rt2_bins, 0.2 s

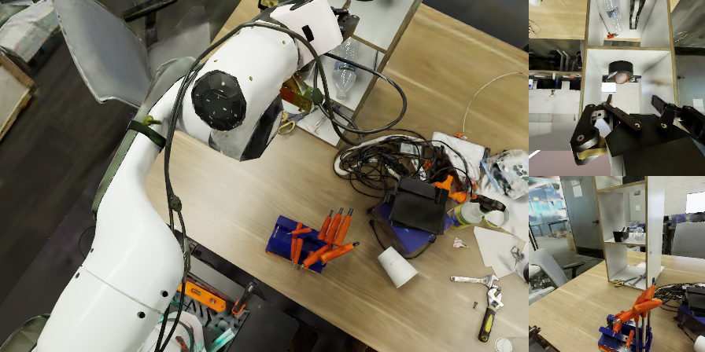R 692 50 778, 89 6 -45, -6 100 0, 82. Camera 251 -115 1345, 22 13 -97, 54 -84 1

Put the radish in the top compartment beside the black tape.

0 118 128 130 128 128 128 0
